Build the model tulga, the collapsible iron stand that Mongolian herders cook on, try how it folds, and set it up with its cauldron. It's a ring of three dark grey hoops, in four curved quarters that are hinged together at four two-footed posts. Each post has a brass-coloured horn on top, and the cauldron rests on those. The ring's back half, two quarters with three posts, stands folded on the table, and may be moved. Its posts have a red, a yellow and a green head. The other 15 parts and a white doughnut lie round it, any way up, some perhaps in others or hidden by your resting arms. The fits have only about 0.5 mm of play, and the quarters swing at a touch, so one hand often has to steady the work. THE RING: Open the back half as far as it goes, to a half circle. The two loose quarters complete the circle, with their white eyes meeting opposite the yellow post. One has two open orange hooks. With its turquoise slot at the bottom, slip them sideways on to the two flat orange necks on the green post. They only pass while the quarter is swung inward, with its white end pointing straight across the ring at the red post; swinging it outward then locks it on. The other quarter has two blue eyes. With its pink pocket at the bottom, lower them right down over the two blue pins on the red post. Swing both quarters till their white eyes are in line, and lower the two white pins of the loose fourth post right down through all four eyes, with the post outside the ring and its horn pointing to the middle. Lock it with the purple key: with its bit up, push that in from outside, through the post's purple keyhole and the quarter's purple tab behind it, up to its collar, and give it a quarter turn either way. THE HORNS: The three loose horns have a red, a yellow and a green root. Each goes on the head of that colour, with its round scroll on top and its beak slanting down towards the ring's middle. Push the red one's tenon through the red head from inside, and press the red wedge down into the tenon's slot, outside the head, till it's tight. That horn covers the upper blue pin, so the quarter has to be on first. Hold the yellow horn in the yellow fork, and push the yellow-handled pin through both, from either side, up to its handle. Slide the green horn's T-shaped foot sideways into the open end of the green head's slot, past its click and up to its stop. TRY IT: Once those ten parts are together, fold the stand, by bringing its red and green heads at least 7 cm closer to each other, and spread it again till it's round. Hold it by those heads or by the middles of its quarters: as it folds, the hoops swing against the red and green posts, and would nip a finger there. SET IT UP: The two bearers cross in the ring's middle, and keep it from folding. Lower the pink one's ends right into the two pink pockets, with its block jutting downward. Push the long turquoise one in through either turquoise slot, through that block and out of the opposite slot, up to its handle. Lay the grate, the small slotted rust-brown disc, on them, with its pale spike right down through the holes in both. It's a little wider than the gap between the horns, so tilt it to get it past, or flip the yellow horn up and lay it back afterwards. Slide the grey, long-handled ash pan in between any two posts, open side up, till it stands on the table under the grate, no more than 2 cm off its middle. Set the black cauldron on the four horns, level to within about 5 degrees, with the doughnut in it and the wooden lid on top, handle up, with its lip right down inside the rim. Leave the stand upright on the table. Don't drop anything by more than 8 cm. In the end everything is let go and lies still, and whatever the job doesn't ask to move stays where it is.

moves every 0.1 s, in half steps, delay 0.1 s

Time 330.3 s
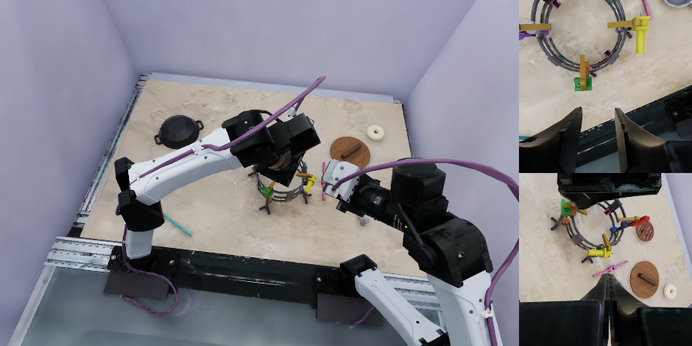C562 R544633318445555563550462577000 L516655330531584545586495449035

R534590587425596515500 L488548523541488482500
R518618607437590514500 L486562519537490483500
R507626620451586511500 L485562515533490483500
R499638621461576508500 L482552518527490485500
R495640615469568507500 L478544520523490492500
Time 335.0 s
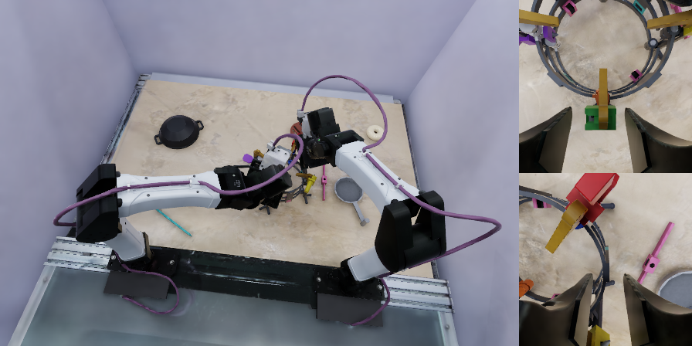C562 R541687360486586549596500528032 L511683335533571562589500454057

R497536510 L502506500
R495530507
R496526504
R496520504
R498520504
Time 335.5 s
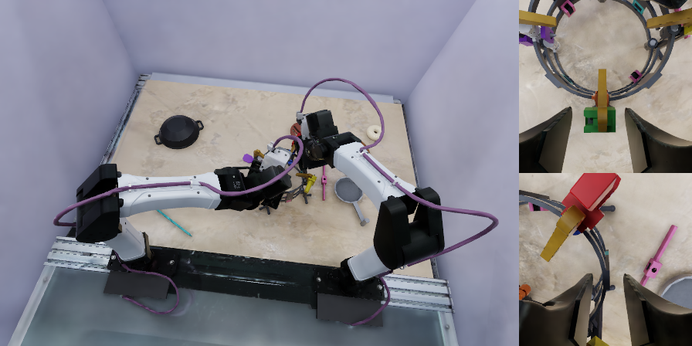C562 R541689361486586550596500528032 L511683335534571562588500453057

R496520502
R496520502
R496518500
R498512500
R498504500
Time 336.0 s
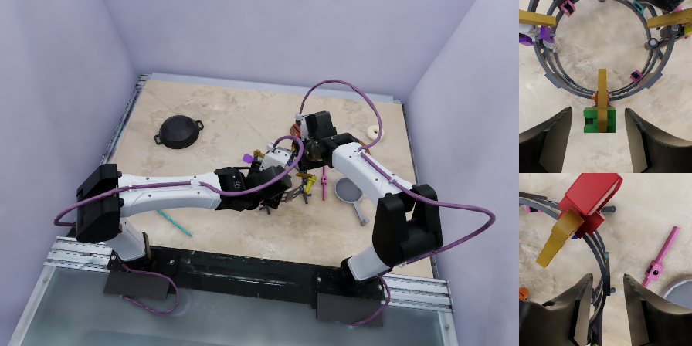C562 R541691361486586548596500528032 L511684335534571562588500453057

hold
hold
hold
hold
R502500498500498500467 L500500500500498500460
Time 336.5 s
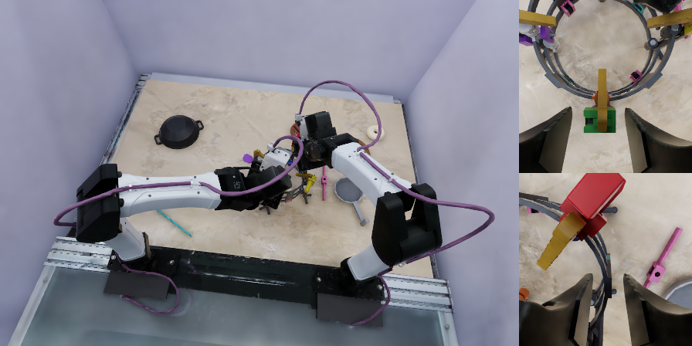C562 R540691362485586549596500528032 L511684335534571562588500453057

R502500498500498500467 L500500500500498500460
R500498500500498500479 L500500500500498500460
R502498500500500500493 L496500502500498502471
R502498500500500500493 L496500502500498502470
R502498500500500500493 L496500500500498502470
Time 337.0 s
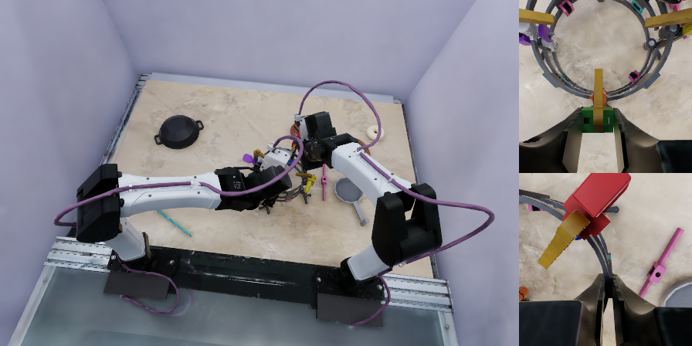C562 R540691361485586548596500529008 L512684335534571562588499453031

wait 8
R493498495500494500493 L493500509502512502490
R487498489500486498493 L489500515502524500490
R480498484500478498493 L486500521502536500490
R476498478500472498493 L484500526502546500490
R474498476500470498493 L484500526502550500490
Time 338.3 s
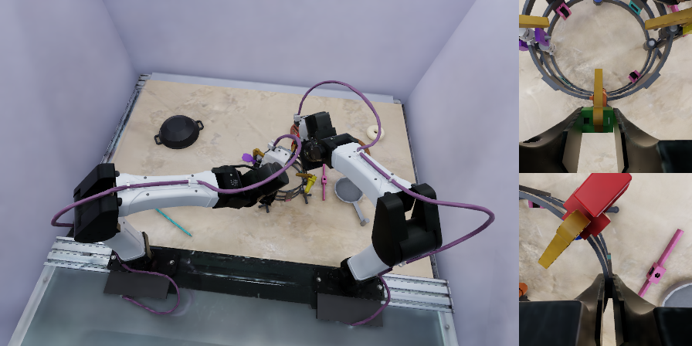C562 R540691361483586548595500533008 L511684338540570559583499445031

R471498473500466498493 L484500524502550500490
R469498471500466498493 L486500521502548500490
R471498469500468498493 L488500519502546500490
R473498470500470498493 L489500515502540500490
R473498470500472498493 L491500513502538498490
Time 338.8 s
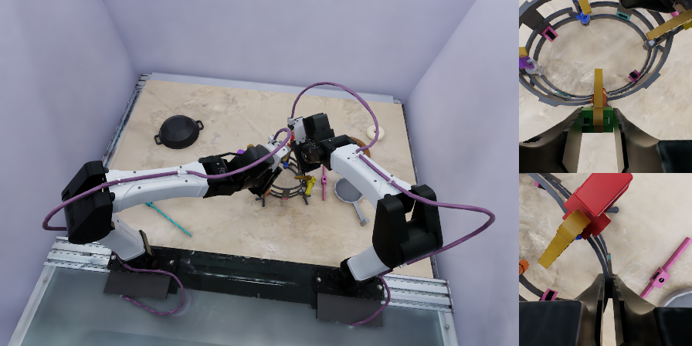C562 R537691359478586546590500543008 L510684342551571549570499428031

R473498470498472498493 L491500513502538498490
R471498471498472498493 L491500515502538498490
R477498474498476498493 L493500509502530498490
R484498477498482498493 L494500503502522498490
R488498481498486498493 L496500498502514496490
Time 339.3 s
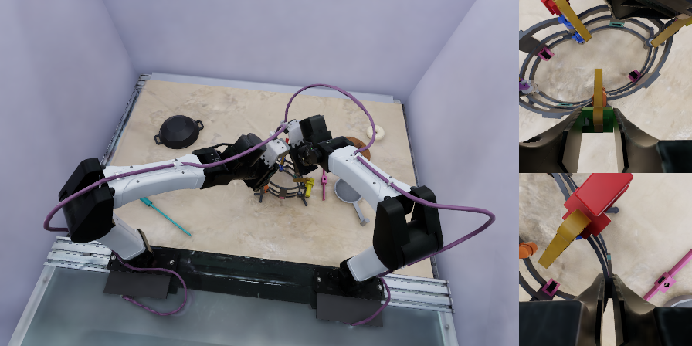C562 R534691357473586544585500552008 L509684345558571540557499418031

R490498483498490498493 L498500498502512496490
R492498483498490498493 L496500498502510498490
R492498483498490498493 L496500498502510498490
R495498484498492498493 L496500498502508498490
R497498486 L498500498502506498490
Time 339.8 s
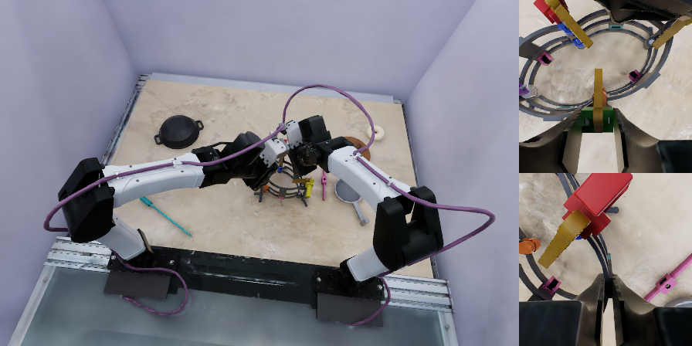C562 R533691356472586542583500556008 L509684345560571537554499416031

R499498492
R502498496
hold
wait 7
R500498502502514500493 L489500489500490500490
R498496504502528500493 L478500480500482500490
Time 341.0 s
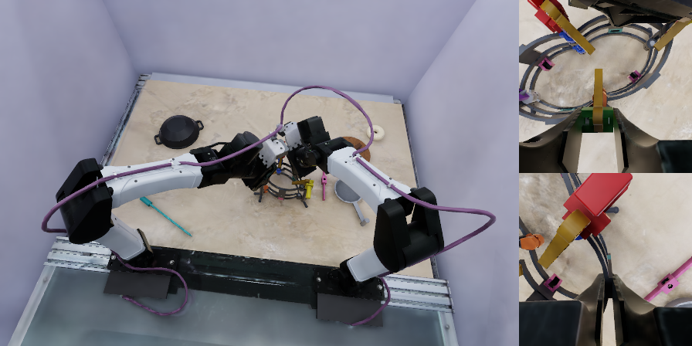C562 R532691355471586541582500558008 L509684345561570537552499415031

R497498506502538500493 L467500473500476500490
R497498508504546502493 L460500476500468502490
R497498514504550502493 L460500482500468502490
R500498518504554502493 L460500486500466504490
R502498522504544502493 L471500495500472504490
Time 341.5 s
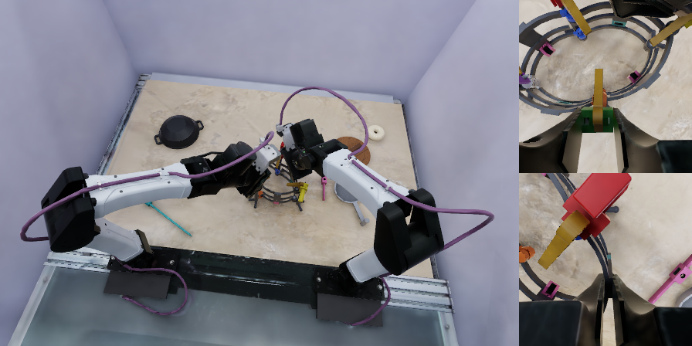C562 R530691353479587544590500543008 L503683339557570543561499421031

R502498524506544501493 L474500496500474502490
R503496528506542501493 L476500500500474500490
R501496528508542499493 L474502500502472500490
R501496530508534501493 L478500504500474500490
R499496532508534499493 L478500506500474500490
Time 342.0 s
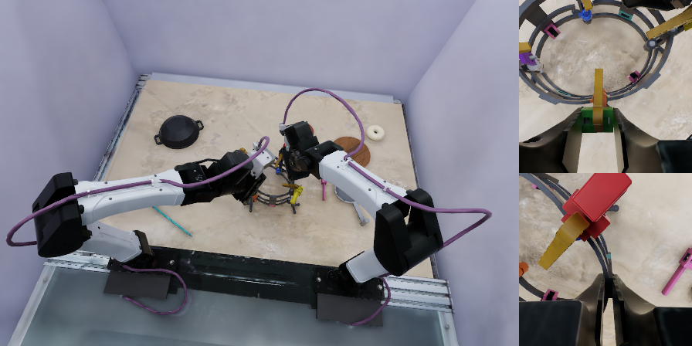C562 R529691352487587547596500527008 L500684336553570548567500425031

R499496534506532499493 L478500506500474500490
R495496533506534499493 L474500506500472500490
R493496533508534501493 L472500505500472500490
R493496531508528501493 L478500506502476502490
R495496533508522501493 L483500510502478500490
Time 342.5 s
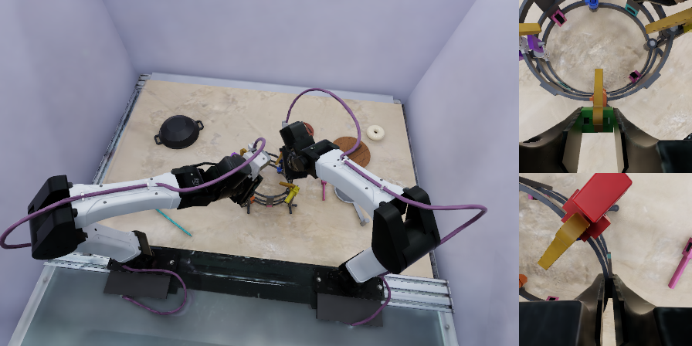C562 R529691352493588548599500515008 L497684335550570550571500430031

R497496532508516499493 L489500513502480500490
R497496532508514499493 L489500513502482500490
R497496532508510499493 L491500513502484500490
R495496533508510499493 L491500513502484500490
R495496529508508501493 L491500513502486500490
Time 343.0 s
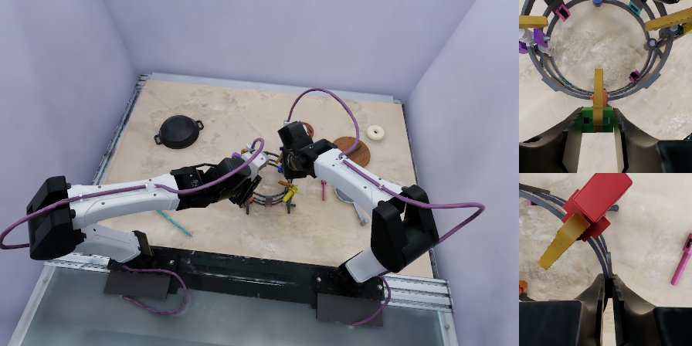C562 R529691353496588548599499511008 L496684335549570552574499432031

R496498524508506501493 L493500511502490502490
R496498518506504503493 L495500509502494502490
R495498514506502501493 L497500508
R497498512 L497500506
R497498510 L499500506
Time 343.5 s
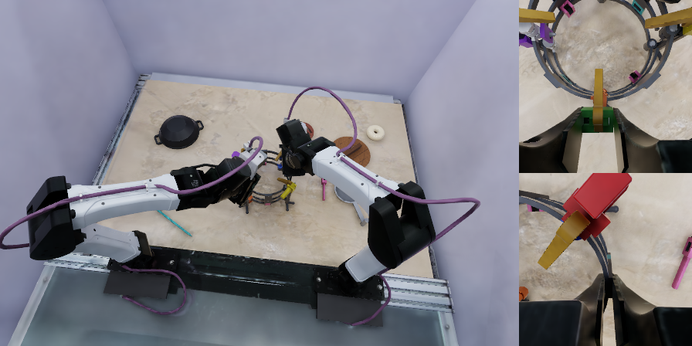C562 R529691355497587549600499508008 L496684336547570554576499436031

R499498510 L499500506
R499496508 L500500504
R499498506
R501496506
R501498506
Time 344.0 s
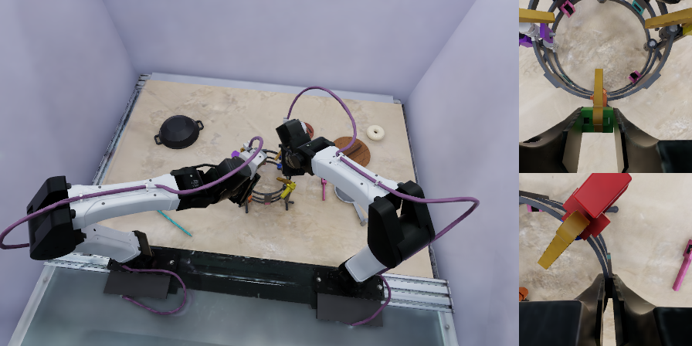C562 R529691356496586550600499508008 L495684336546570555577500436031

R500496504
R500496504
R500496504
R500496504
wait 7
R502498500500500502517 L500498500500502500518
R502498500500500502517 L500498500500502500518
R502498498500500500515 L500500498500502502517
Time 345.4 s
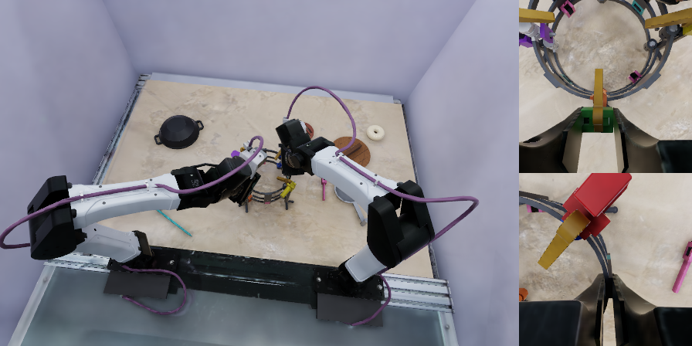C562 R529690358498585553600498507022 L494685338543571556578502438046

R499504484494496503500 L509492489500506496500
R500502474488496501500 L508482483500508496500
R499496472488496501500 L504476482500506496500
R499488468488496501500 L502470478498506498500
R499482468488496501500 L498462476498506498500
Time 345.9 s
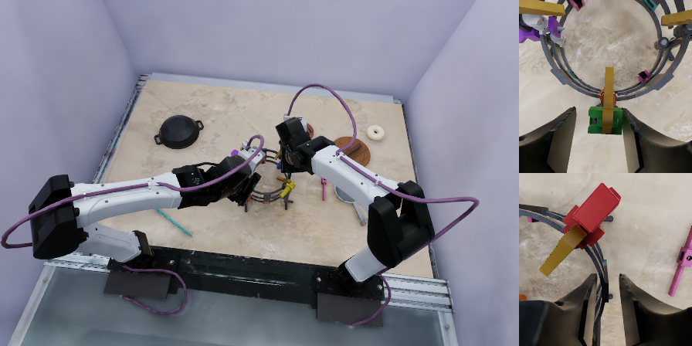C562 R529689358499584554600497506023 L493685338541572556579503439048

R503472466488496501500 L495444472500506496500
R505466463486496501500 L493430471499506494500
R504458461486496499500 L493418467501508492500
R502454460486494499500 L493412465501508492500
R517478464478496498500 L461430471496508502500
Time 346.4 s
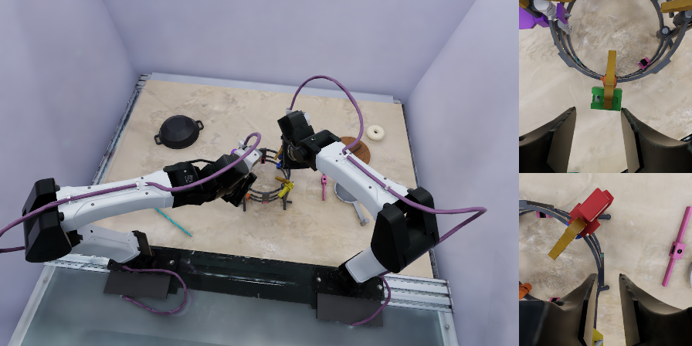C562 R530680358498584555600498506023 L488678334538574555579506438048

R535506469468496497500 L430448478489506513500
R568552478451500495500 L388466488482504520500
R595590487437504494500 L361474493474506523500
R612622496425508495500 L353474494469508517500
R614636491420508499500 L357470493469512511500
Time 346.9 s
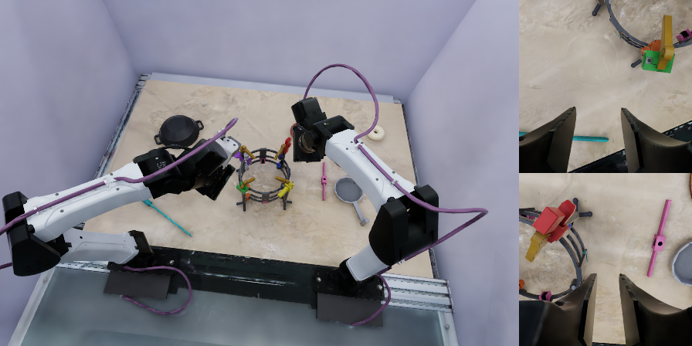C562 R540681360502590544600498499023 L468673336524582552582511444048

R599620487426506507500 L373470496470514501500
R587600486435506512500 L385474497473516494500
R563576482447502515500 L405476499479516488500
R546562482455502516500 L424474503486516483500
R519544472467498513500 L452474506494514480500
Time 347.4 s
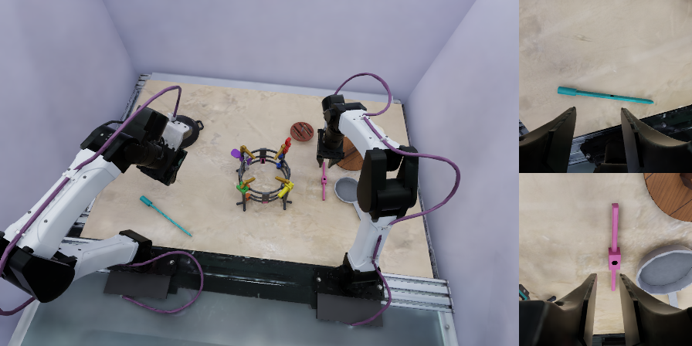C562 R562700367506599512599496486023 L434671339512592537588507453048

R503528468473496513500 L471474511500510482500
R490520463479492510500 L501480510502514482500
R487516463481492510500 L521482508504516484500
R488518463481492510500 L531480507506518483500
R488518463479494510500 L533480507509516485500
